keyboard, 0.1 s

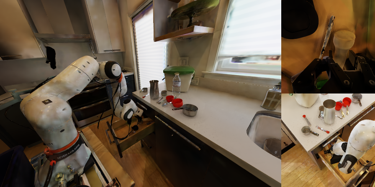R -49 661 763, 28 91 31, -19 -26 95, 44. Camera 379, -4 40 91, 100 9 0

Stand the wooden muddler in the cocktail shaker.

> x40
